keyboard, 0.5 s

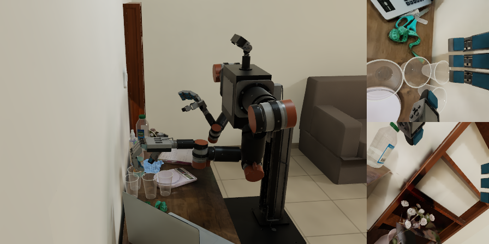R 0 713 2267, -91 40 -10, 12 3 -99, 141, tips -102 -34 150, -164 -201 127, -135 -219 125, -105 -237 123. L -184 757 1491, -17 98 -5, -72 -16 -67, 38, tips -100 64 137, -100 116 136, -72 130 133, -43 140 126. Camera 936, 0 34 94, 100 0 0

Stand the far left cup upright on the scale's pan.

L> a34 f12 s44 i18 q33 l2 x4 thumb 0 2 -1 index 4 -6 -3 middle 3 -6 -3 ring 3 -6 -4
